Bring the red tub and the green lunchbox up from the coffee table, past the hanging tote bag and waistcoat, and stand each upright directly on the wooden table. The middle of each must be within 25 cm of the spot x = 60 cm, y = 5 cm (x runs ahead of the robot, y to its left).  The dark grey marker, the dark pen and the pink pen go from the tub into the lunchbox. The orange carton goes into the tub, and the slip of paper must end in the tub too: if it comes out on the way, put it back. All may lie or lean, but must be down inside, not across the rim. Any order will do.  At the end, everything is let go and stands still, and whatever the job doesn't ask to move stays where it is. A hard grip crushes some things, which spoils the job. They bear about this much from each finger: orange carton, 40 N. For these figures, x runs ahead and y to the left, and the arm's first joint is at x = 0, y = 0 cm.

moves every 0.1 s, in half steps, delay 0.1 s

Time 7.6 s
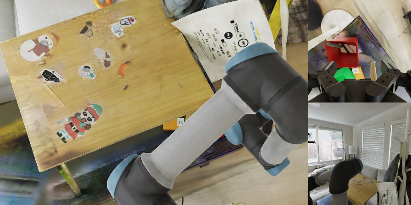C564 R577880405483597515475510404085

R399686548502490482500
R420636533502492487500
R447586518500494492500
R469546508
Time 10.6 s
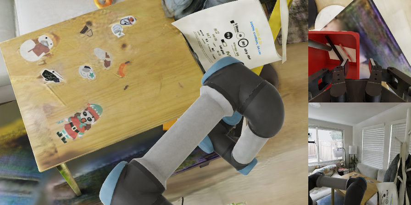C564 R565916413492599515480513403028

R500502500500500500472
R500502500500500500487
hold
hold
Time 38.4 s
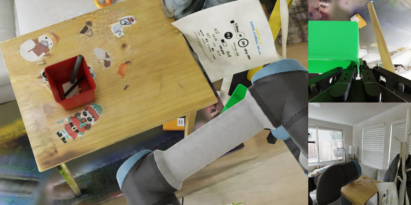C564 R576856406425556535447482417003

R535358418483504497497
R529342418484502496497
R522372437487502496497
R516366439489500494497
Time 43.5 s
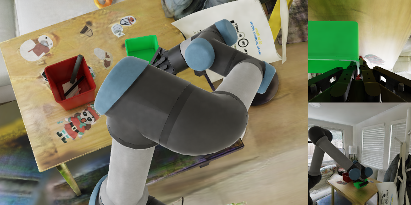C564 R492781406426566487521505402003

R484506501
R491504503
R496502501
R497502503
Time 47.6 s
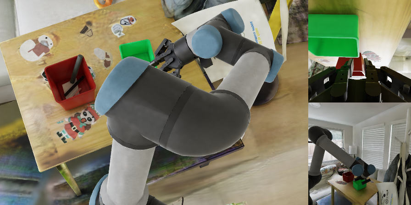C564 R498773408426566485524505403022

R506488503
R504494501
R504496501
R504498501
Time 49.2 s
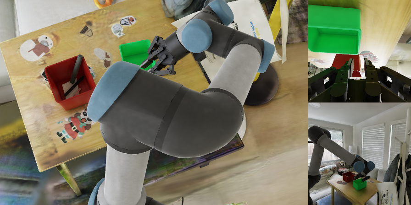C564 R489773408436573476538503408022

R277508483530414437500
R263498480540414435500
R260488475545418440500
R271478472547428448500
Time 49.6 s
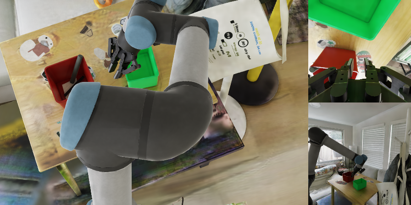C564 R463774406468590469569499428022

R298472471546440458500
R343474474536456471500
R394480480524472482500
R437486487516484490500
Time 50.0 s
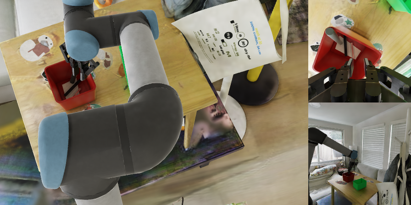C564 R441772403490597480584497446022

R465492493509492494500
R482494496504496499500
R490496498
R493498499
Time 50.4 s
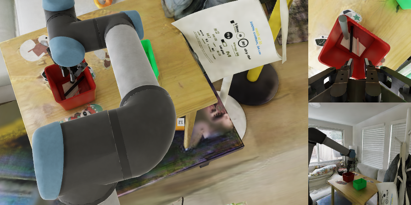C564 R437771402493598483586497448022

R496498499
hold
hold
hold
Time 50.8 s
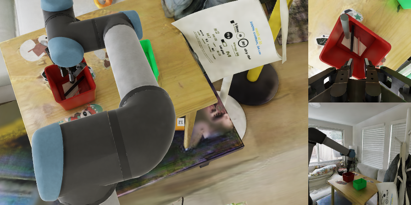C564 R436770402493598483586498449022

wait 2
R503514500500500500492
R503526500501498499492
R503538500501498499492
R503546500
R503542497
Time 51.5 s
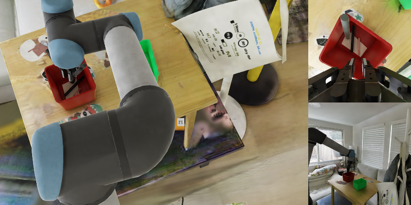C564 R437773402493598484586498449014

R503544497
R503546497
R501550499
R501554499
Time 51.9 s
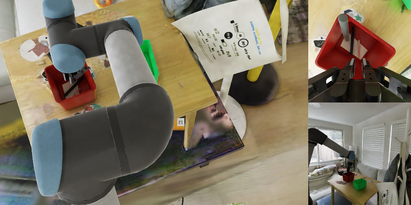C564 R437777402493599485586498449014

R501556499
R503558497
R501552496
R501552496
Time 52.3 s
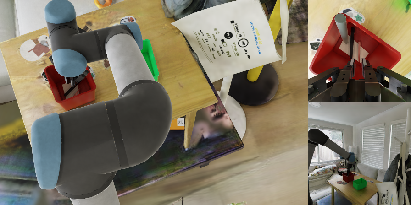C564 R437783402493599485586498449014

R503552497
R503554497
R501556499
R501556499
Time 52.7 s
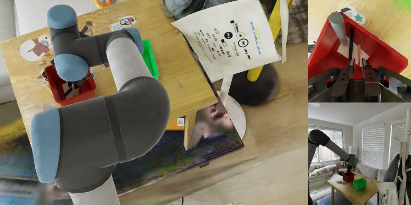C564 R437788402493599485586498449014

R503558497
R501552496
R501548496
R501544496
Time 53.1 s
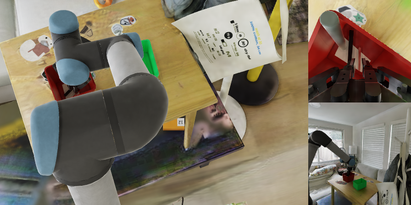C564 R437794402493599485586498449014

R503538497
R503532497
R503524497
R503520497
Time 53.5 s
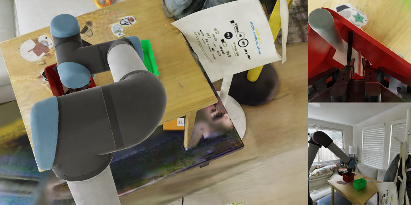C564 R437798402493599485586498449014

R503514497
R503512497
R501510496
R501510496
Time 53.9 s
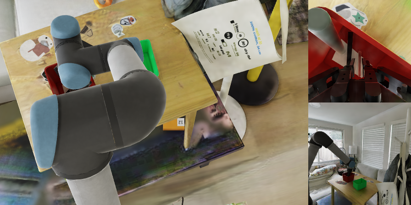C564 R437798402493599484586498449014

R503508497499500499486
R501506499499500499486
R501504499500500500486
hold
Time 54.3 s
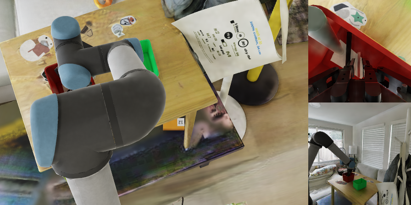C564 R437800402494598484586497449005

R500500500500500500495
R500498500500500500495
R500498500500500500495
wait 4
R500494500
R500490500
R499480499
R500472500
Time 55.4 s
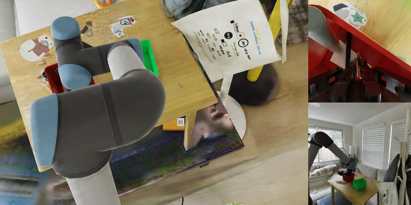C564 R437800401494598484586497449005

R499452501
R497434503
R499408504
R499386504
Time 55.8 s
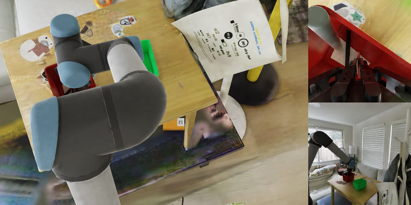C564 R437795401494598483586497449005

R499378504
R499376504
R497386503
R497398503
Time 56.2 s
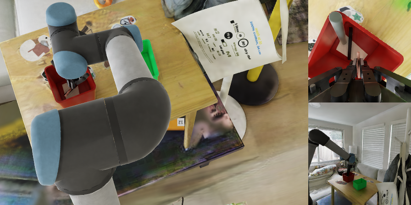C564 R437782401494598483586497449005

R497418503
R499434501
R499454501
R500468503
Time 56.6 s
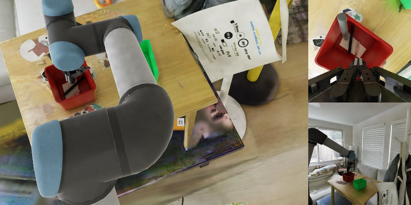C564 R437774401494598483586497449001

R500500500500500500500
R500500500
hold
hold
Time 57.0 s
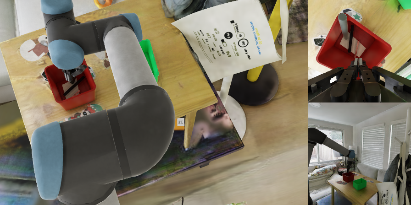C564 R437773401494598483586496449001

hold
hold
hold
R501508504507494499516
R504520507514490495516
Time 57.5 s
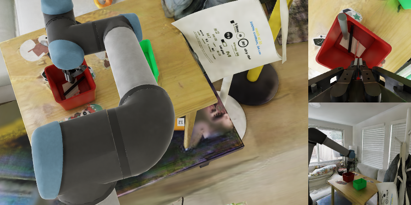C564 R437773401494598483586497449001

R506526509517488492516
R504534507516490493516
R501540504510492496506
R500544503506496497500
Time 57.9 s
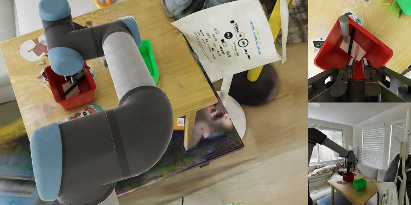C564 R438777402497599489588497453017

R500548500
R500550500
R500550500
R500546500
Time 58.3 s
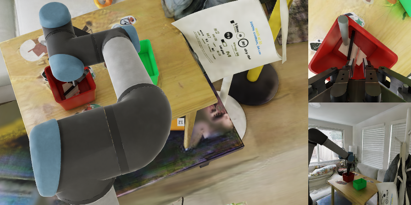C564 R438782402498600490589497454018

R499546499
R499548499
R499550499
R500550500
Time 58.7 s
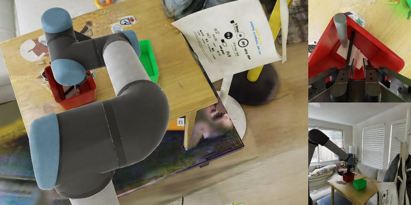C564 R438788402498600490589497454018

R500552500
R500552500
R501546499
R501542499
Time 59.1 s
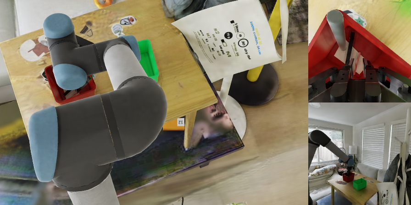C564 R438793402498600490589497454018

R501538499
R500532500
R500526500
R500520500
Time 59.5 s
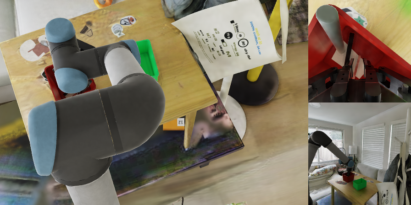C564 R438798402498600490589497454018

R500514500
R500510500
R501506499
R501504499
